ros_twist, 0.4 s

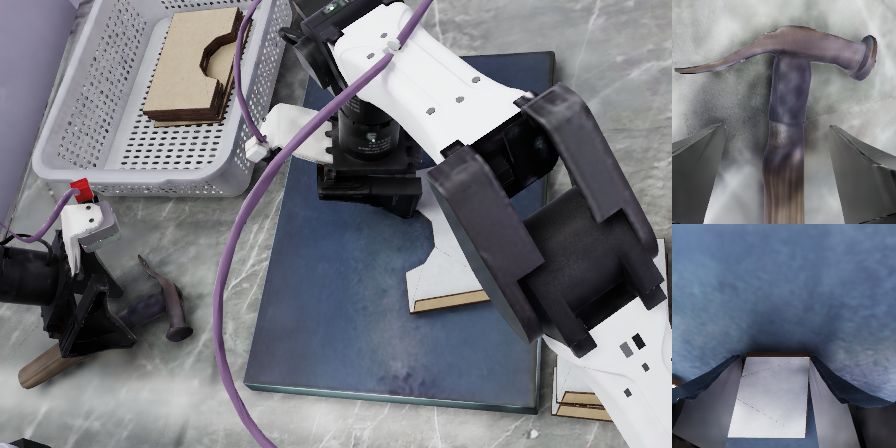R 367 8 41, -9 29 -95, 98 18 -4, 50. L 227 327 25, 22 -54 -81, -79 -59 18, 76. Camera -19 -189 717, 43 33 -84, 13 -95 -30

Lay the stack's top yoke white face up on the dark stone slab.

right_twist: {linear: {x: 0.001, y: 0.000, z: 0.000}, angular: {x: 0.00, y: -0.01, z: 0.00}}
right_gripper: {position: 0.007}
left_twist: {linear: {x: 0.003, y: 0.003, z: 0.000}, angular: {x: 0.02, y: -0.02, z: 0.01}}
left_gripper: {position: 0.076}
